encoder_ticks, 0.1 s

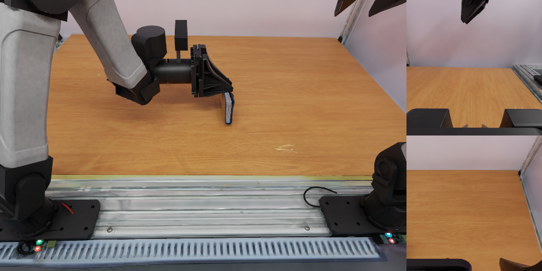R joints -1 72 74 -43 1 0, 337 -311 253, 76 -2 -65, -2 -100 1, 72. L joints -32 121 46 75 56 0, 303 -51 87, 3 -100 0, -100 -3 0, 18. Camera -196 31 425, 70 -3 -71, -3 -100 2
2042,2865,2888,1563,2056,2045,72,1682,3422,2569,2899,2685,2049,18

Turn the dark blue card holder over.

2042,2865,2888,1563,2056,2045,72,1686,3435,2571,2896,2694,2048,14
